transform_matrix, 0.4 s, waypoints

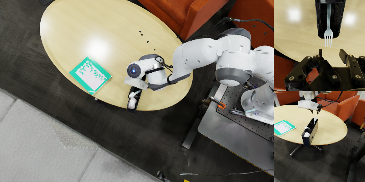R 644 99 170, 6 -42 -91, 99 16 -1, 49. Camera 421 570 1487, 13 -24 -96, -87 -50 0
matrix: -0.150 0.987 0.061 0.644 0.893 0.162 -0.419 0.099 -0.424 -0.008 -0.906 0.170; gripper: 0.049

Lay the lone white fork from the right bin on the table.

matrix: -0.174 0.982 0.078 0.645 0.889 0.191 -0.416 0.086 -0.423 -0.003 -0.906 0.122
